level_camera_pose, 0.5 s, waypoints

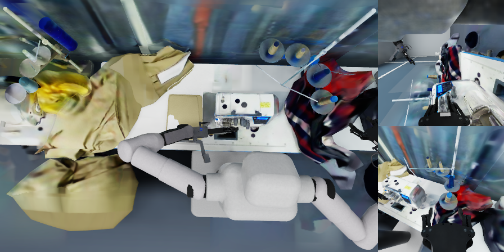R 684 978 163, -29 58 76, 94 2 34, 70. L 224 1216 169, 99 5 9, -5 100 -1, 24. Camera 1416, 0 99 15, 100 0 0
R671745291471558576594502534070 L556804292599505509495600499024

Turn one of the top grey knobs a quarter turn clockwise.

L556804297599505509495600499024
